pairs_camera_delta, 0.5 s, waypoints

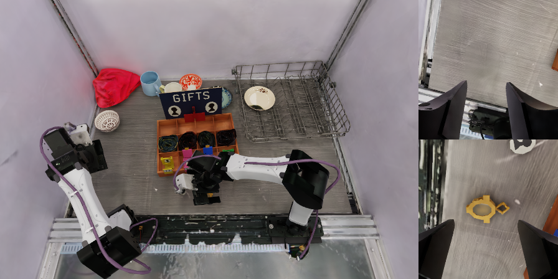R -13 201 941, -38 55 74, -25 -83 49, 82. L -398 89 859, -15 -7 99, 96 -25 13, 48. Camera 978, -2 -50 -87

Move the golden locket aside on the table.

R: position x=-2 y=+24 z=+40 rotation rx=+0.7 ry=+0.4 rz=-0.4 grip=-1 | L: position x=+0 y=+0 z=+0 rotation rx=+0.0 ry=+0.1 rz=+0.0 grip=+1
